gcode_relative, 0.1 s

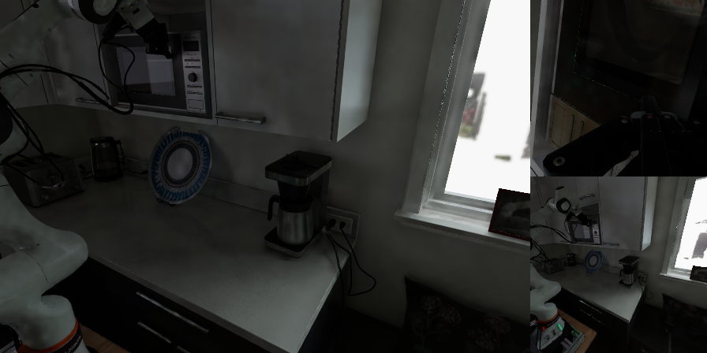R 582 90 719, 72 9 -68, 67 14 73, 0. Camera -237 -726 712, 82 44 -37, 47 -88 0

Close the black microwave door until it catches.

G91 G1 X0.0 Y0.0 Z0.0 A0.2 B0.0 C0.0 S0.0
